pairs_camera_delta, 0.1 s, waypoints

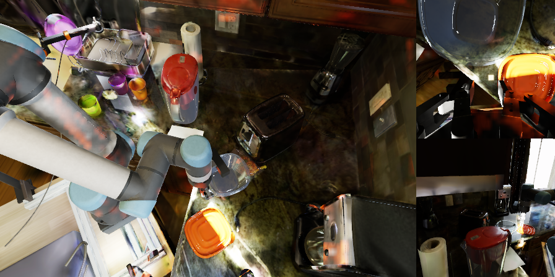R -22 174 852, 2 51 86, 49 74 -46, 36. Camera 962, 0 -48 -88

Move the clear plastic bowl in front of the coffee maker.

position x=+36 y=-89 z=+32 rotation rx=-2.3 ry=+2.2 rz=+0.9 grip=+1
